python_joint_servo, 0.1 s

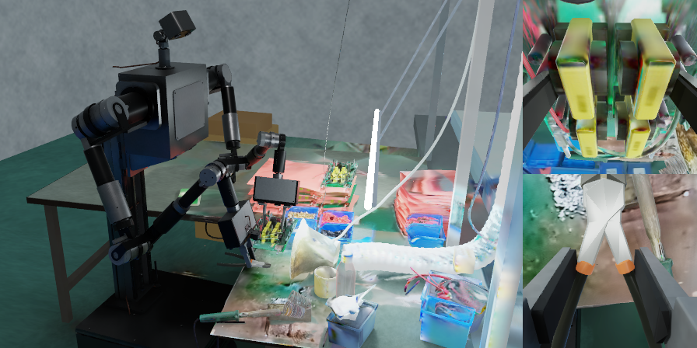R joints 118 -79 -87 -109 12 119 -1, 463 -360 164, 31 1 -95, 5 -100 0, 30. L joints -109 -115 139 -90 -10 104 -153, 429 -62 140, 2 -34 -94, 99 11 -2, 57. Camera 960 -1611 924, -33 88 -34, 94 35 0
right.servo_j([2.053, -1.381, -1.526, -1.905, 0.217, 2.074, -0.012])
right.gripper.move(0.030)
left.servo_j([-1.898, -2.011, 2.423, -1.571, -0.170, 1.814, -2.674])
left.gripper.move(0.057)

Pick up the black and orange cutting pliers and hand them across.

right.gripper.move(0.000)
left.servo_j([-1.966, -2.012, 2.519, -1.413, -0.240, 1.674, -2.761])
left.gripper.move(0.015)
